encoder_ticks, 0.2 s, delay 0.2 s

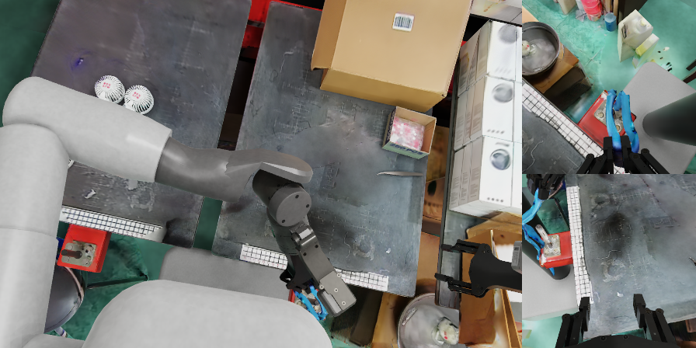R joints 75 108 -99 -97 49 -21 77, 228 -377 162, 12 76 -64, 99 -16 0, 47. L joints -81 12 99 -106 -41 30 -50, 147 -148 114, -46 -40 -79, -66 75 0, 9. Camera 133 10 867, 27 -4 -96, 17 -98 9
2897,3281,920,948,2603,1809,2921,47,1127,2185,3172,840,1581,2394,1474,9

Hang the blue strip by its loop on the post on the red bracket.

2897,3281,920,948,2603,1809,2921,47,1143,2184,3192,859,1600,2370,1479,0
